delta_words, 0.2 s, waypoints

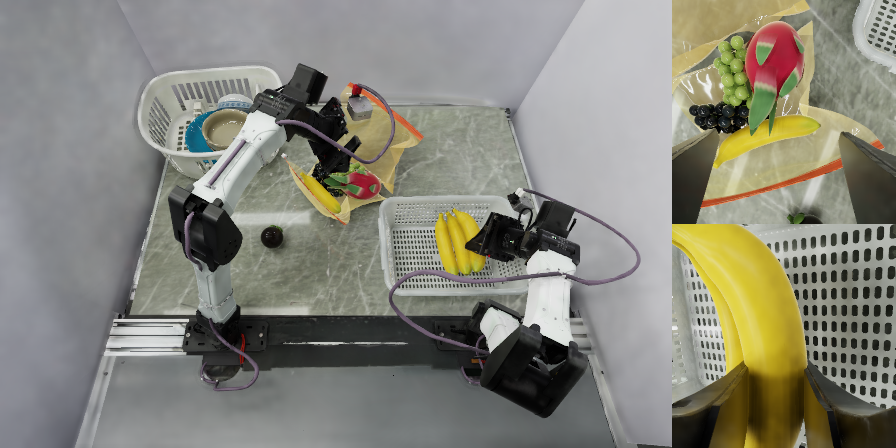R 349 817 373, -32 73 60, 90 43 -4, 31. L 12 683 549, 65 72 25, 37 -1 -93, 86. Camera 923, 1 88 47, 100 -1 0

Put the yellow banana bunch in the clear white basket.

R left 4 down 18 tipaway 1 ccw 2 open 21 L right 20 down 30 away 10 tipleft 1 open 1
